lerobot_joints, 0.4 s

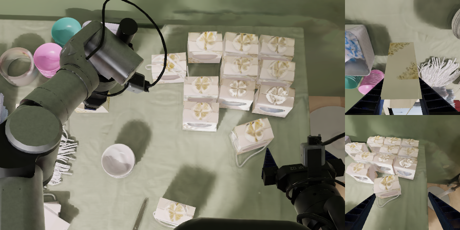R joints 24 -12 7 -134 -14 48 -94, 340 -220 185, 80 13 -58, 15 -99 -1, 103. L joints -78 30 -87 -41 79 70 146, 480 250 118, 2 25 -97, -100 3 -1, 53. Camera 125 39 1172, 28 1 -96, 3 -100 0
{"right_j1.pos": 24.3, "right_j2.pos": -11.6, "right_j3.pos": 6.6, "right_j4.pos": -134.4, "right_j5.pos": -13.6, "right_j6.pos": 48.2, "right_j7.pos": -94.4, "right_grip.pos": 100, "left_j1.pos": -77.8, "left_j2.pos": 30.4, "left_j3.pos": -87.4, "left_j4.pos": -41.3, "left_j5.pos": 78.7, "left_j6.pos": 70.5, "left_j7.pos": 145.9, "left_grip.pos": 52}

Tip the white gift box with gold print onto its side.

{"right_j1.pos": 24.3, "right_j2.pos": -11.6, "right_j3.pos": 6.6, "right_j4.pos": -134.4, "right_j5.pos": -13.6, "right_j6.pos": 48.2, "right_j7.pos": -94.4, "right_grip.pos": 100, "left_j1.pos": -76.5, "left_j2.pos": 34.3, "left_j3.pos": -82.8, "left_j4.pos": -40.5, "left_j5.pos": 83.2, "left_j6.pos": 69.9, "left_j7.pos": 137.3, "left_grip.pos": 48}
